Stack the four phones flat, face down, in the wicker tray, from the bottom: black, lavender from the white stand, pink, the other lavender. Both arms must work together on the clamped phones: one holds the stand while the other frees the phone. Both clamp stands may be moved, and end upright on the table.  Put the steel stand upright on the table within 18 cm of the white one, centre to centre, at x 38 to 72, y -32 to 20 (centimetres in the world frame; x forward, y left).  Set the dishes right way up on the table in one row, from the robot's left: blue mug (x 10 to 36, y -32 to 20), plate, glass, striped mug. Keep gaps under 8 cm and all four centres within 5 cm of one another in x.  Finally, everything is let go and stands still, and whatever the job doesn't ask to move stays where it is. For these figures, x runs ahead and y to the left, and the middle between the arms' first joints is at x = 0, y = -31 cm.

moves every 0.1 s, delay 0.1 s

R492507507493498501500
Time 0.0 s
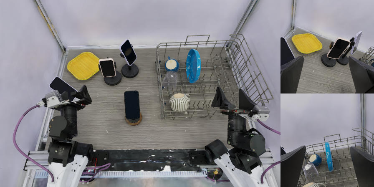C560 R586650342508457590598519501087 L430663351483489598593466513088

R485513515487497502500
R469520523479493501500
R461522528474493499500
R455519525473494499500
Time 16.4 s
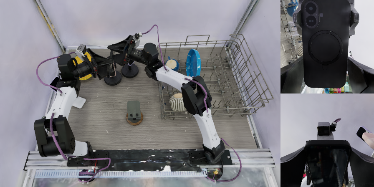C560 R462664403407482532486598514076 L467667385583508555517402488076

R500498499501499501514
R500498499501499501512
R500498499501500501511
hold
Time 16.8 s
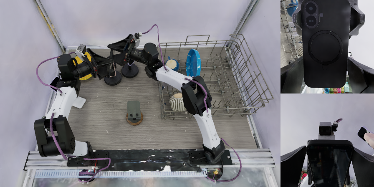C560 R462663402407481532485598514085 L467668386583508556517402488076

hold
R500502500
hold
R514502493501499500500
R529501487503498502500
R542505485502499501500 L490503502499497504490
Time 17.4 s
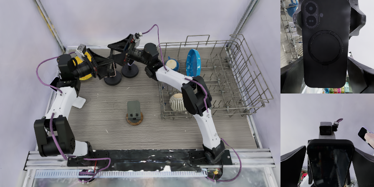C560 R463664402407481532485598515086 L467668386583508556517402488076

R549504487501501501500 L480504505498493507490
R547498485499508503500 L465502510499489512490
R543489480497513506500 L452496515500485516490
R544485465495518508500 L444492517503484520490
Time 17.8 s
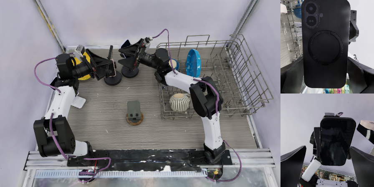C560 R476665397408479535484598515086 L462669387579514560523403493076

R547483456494521510500 L444494517503484522490
R552488448493522512500 L445505517500486524490
R553491446493522513500 L445514519498487525490
R556499449493522514500 L447521521496489526490
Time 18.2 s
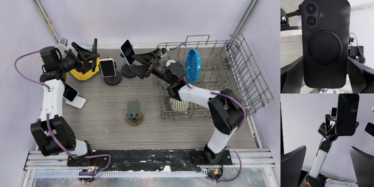C560 R494656378420471552476596516086 L444667395562528574545411496076

R557506452492521514500 L448524522496491527490
R557515455491520514500 L451529523495493528490
R557520456491518514500 L452531524494495529490
R549524462491514511500 L455536526493496529490
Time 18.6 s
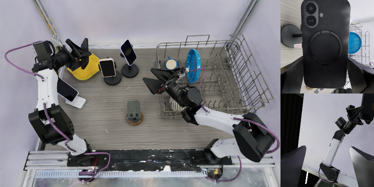C560 R510654360434461564465592519086 L432674403548543576563422504076

R540527468492511508500 L457538527493498529490
R521526484493506503500 L460541527492499529490
R505528496493502498500 L464543528492500528490
R494529506493501494500 L468543529492501528490
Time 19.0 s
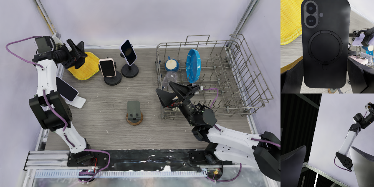C560 R523653348446453570453586522086 L419688413532561572580441514076

R491530507492500492500 L472544529492502528490
R490531507493500492500 L476543529492502528490
R490531507493500492500 L477543529492502528490
R490531506493499492500 L478541529493501528490
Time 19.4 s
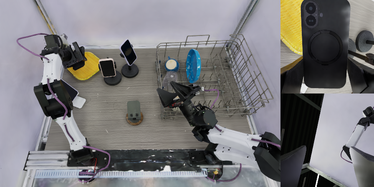C560 R524653348447452570452585522086 L411708423515576563593467518076

R489531506493499492500 L479540529494500528490
R490527505493499493500 L483537528495500527490
R493518504495499494500 L485533530498499525490
R496510502497500497500 L488527528501500520490
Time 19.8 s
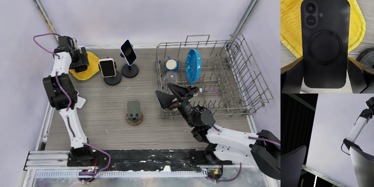C560 R522659349445458572456588518086 L409723429500584555597488519076

R499505502 L490523525504500515490
R500502501 L491517516504500509490
L493514510503500506490
L494507505503500504490
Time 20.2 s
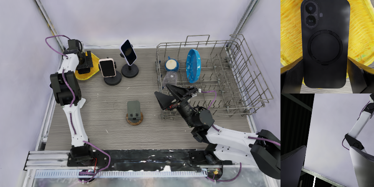C560 R521661349444460573458589516086 L409734433491584553598499519076

L495505501501501503490
L496502501
L496499502
L496499502
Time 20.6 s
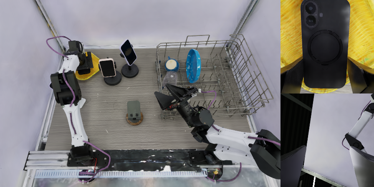C560 R521661349444461573458590516086 L408736434490584554598500519076

L496498502
L497498502
L497499501
L498499500
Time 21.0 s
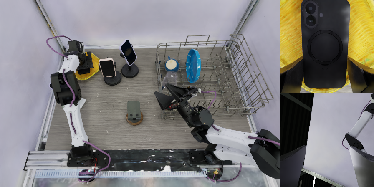C560 R521661349444461573459590516086 L408736434489583554598501518076

hold
hold
hold
L501503503502500498490
L502506508503500497490
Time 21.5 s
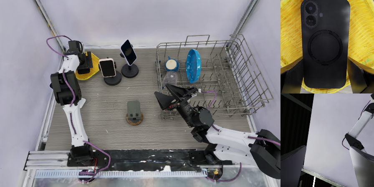C560 R521661349444461573459590516086 L408736434489583555598502517076

L502509507503500497490
L503511506
L503509503500500498490
L504506501
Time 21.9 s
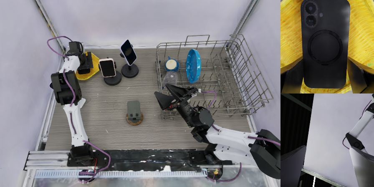C560 R521661349444461573459590516086 L407738436488582556598502517076

L504503501500500498514
L503501501501500498512
L503500502501500497511
L504501499
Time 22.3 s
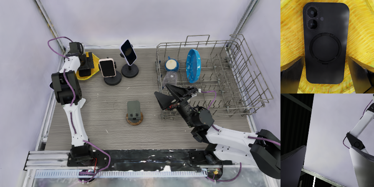C560 R521661349444461573459590516086 L407739437488581557598502518086

L504503497498500497500
L504503496498500498500
L503502496
L502503496
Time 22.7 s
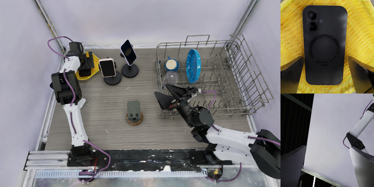C560 R521661349444461573459590516086 L408739437489581558599501517086

L501503496
L501502496
L501502497
hold
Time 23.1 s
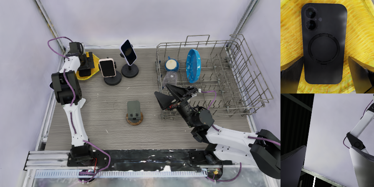C560 R521661349444461573458589516086 L408739436490582557598500517086

hold
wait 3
L500495498499500500500
L500490495497500500500
L500479495
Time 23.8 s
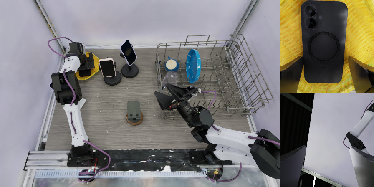C560 R521661349444461573458589516086 L408740436490583555598500518086

L500467497
L498458501501498500500
L497453504503497501500
L492448496505489502500
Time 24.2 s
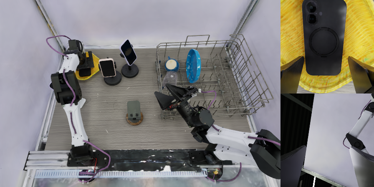C560 R521661349444461573458589516086 L408735434491585552598500518086

L489444487506482503500
L486435469507474505500
L485425458508468507500
L487422447510465508500
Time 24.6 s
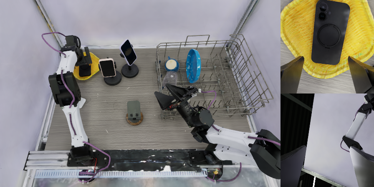C560 R521661349444461573458589516086 L406724430482583552595500532086

L491424444511464509500
L494437438511464509500
L494447434511463510500
L490461431511463510500
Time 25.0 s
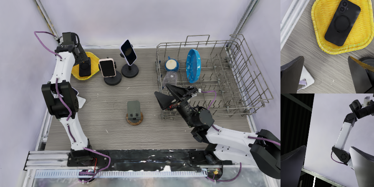C560 R521661349444461573458589516086 L406702414461576551580502559086

L486469429511464511500
L479479430511465512500
L474487431510466512500
L469497443508471511500
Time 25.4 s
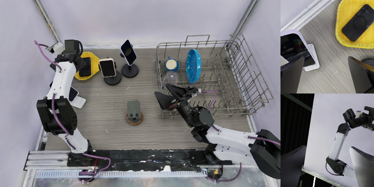C560 R521661349444461573458589516086 L405695394441569542559501581086

L467505454506476510500
L468510471503484508500
L468512483501488506500
L475504493502492506500
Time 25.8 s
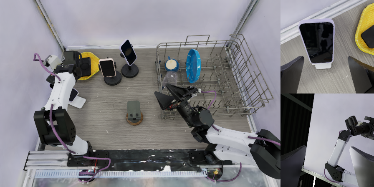C560 R521661349444461573458589516086 L399699381431565532543502590086

L482497498503495506500
L489495499502497505500
L490495498501497505500
L490495497501497505500
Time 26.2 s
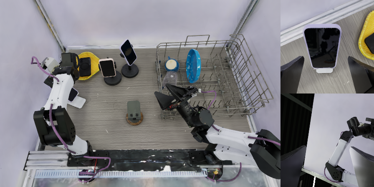C560 R521661349444461573458589516086 L396700381429564531540500592086

L490495497500497505500
L491496496500497504500
L493496496500498503500
L496497497
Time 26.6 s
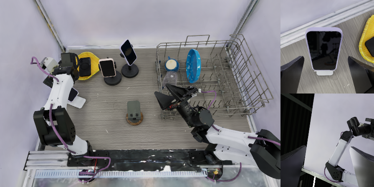C560 R521661349444461573458589516086 L395699380427562529538501593086

L499498498
L501498499
hold
hold
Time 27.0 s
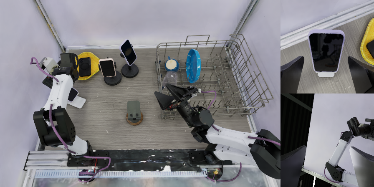C560 R521661349444461573458589516086 L394699380426560529537501593086

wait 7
L498503504500502499500
L494505507
L489508510500503499500
L484511513501502498500
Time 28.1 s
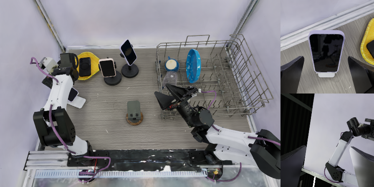C560 R521661349444461573458589516086 L392698380425560530538501593086

L482517514
L482521515
L484523514499502498500
L486522513499502498500
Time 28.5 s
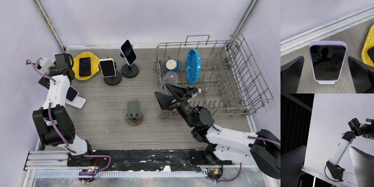C560 R521661349444461573458589516086 L387701381425560529537501593086

L489518511
L491518507498501497500
L495514507499501497500
L497511506
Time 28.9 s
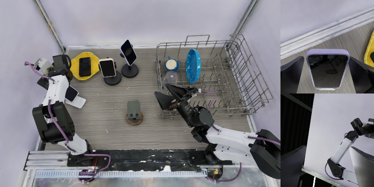C560 R521661349444461573458589516086 L384705383425560529537502593086

L498509506
L498508506
L498508506
L499508506
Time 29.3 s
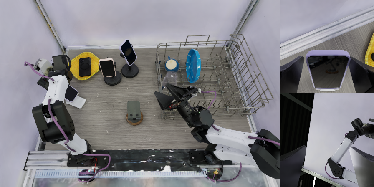C560 R521661349444461573458589516086 L384705383426560529537502593086

L499507505
L500503504
L500499503
L500498502
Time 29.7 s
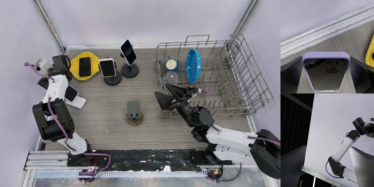C560 R521661349444461573458589516086 L384708384427562529538502592086

L499498501
L499498501
L499498501
L500498500
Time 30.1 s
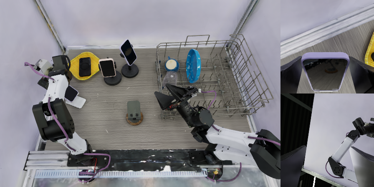C560 R521661349444461573458589516086 L384707384427562529538501592086

L500498500
L500498500
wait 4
L500498500500500501460
L500498500500500501460
L500498500500500501460
L500498500500500501460
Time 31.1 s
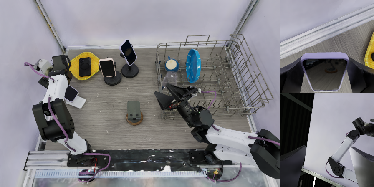C560 R521661349444461573458589516086 L384707384427562529538501592076

L500499500500500501460
L500498500500500501460
L498495499499500500490
L496492499497501500490
L495484498497500500490
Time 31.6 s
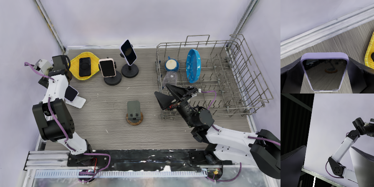C560 R521661349444461573458589516086 L384707384427562529539502592076

L493477498497500499490
L498470496
L503466495499500497490
L517466499503503495490
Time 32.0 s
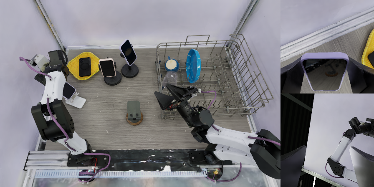C560 R521661349444461573458589516086 L382699385427562529539502592076

L529467503507507493490
L546470507513511490490
L559468510519515488490
L565465511523516486490
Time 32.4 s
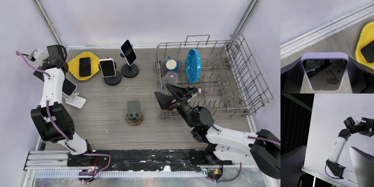C560 R521661349444461573458589516086 L391690387433564538546496589076

L566468509523516485490
L564476507521516484490
L564482508520516483490
L564481510520517483490
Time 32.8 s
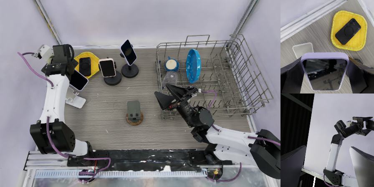C560 R521661349444461573458589516086 L406681388445561558557477579076

L564477511522517483490
L564472511523517482490
L565469511523517482490
L565467511523518481490
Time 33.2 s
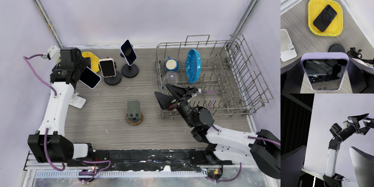C560 R521661349444461573458589516086 L424676389463557574565459564076

L566466511523518481490
L566466509522519480490
L566463507521519480490
L566460505521520479490
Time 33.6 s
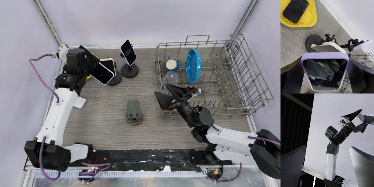C560 R521661349444461573458589516086 L441669390484548586569443545076

L567458503521520479490
R499496507499506501500 L567457499521521478490
R498492515498512502500 L568455496520521478490
R490491519496515502500 L567453492519522478490
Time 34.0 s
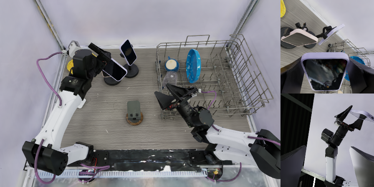C560 R521662350445462574459590516086 L459662391505536593566429524076

R484486519497515503500 L566451489519522478490
R480485519498512503500 L564451485518523478490
R480487520498508502500 L563453482517523478490
R485485520500506501500 L555459482514520480490
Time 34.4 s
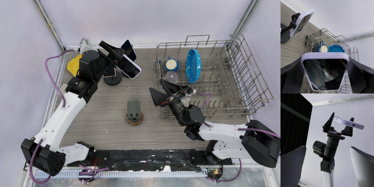C560 R514662357455467583460591514086 L478652388529521593557418501076

R488481518502503501500 L548466483511518483490
R493484512502502501500 L532475488508513487490
R496490507 L520482493506509489490
R498495503 L512487496504506491490
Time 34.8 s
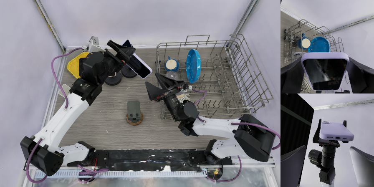C560 R512658360457465584458589516086 L487647385541513590550414490076

R498496502 L511489497504505492490
R498496502 L510491497503504493490
R498496502 L510491498503504493490
R498496502 L509491498503504494490
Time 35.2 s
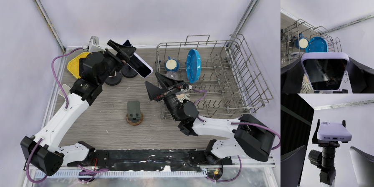C560 R511658360458465584458589516086 L488646385542511590548413488076

R498498502 L506491498503503495490
L504493499503502497490
L502496499
L500498500
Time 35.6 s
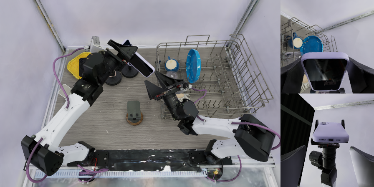C560 R511657361458465584458589517086 L490644384545507589543411485076

hold
hold
L498502500
L498502500
L498502500
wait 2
R496498503
R492497507499499500500
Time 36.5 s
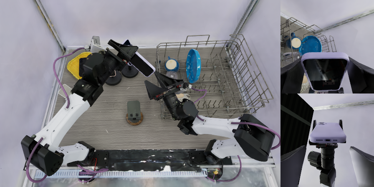C560 R511657361458465584459590517086 L491644384546506589542411484076

R487494513
R485493517
R486492518
R488493519
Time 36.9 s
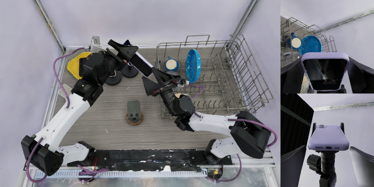C560 R508655366458465584460590517086 L491644384546506589542411484076

R492495514
R494496511498498502500
R496499505498498502500
R497501502498498502500
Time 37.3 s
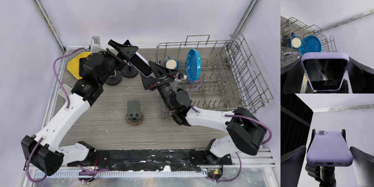C560 R505652371458465584461590518086 L491644384546506589543411484076

hold
hold
hold
hold
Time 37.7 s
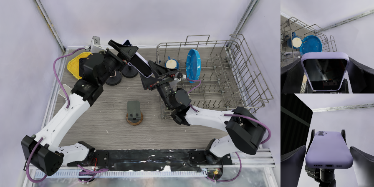C560 R505653371458466584460590517086 L491644384546507589543411485076

R500500500499499502460
R500500500499499501460
R500500500499500501460
R500499500500500501460
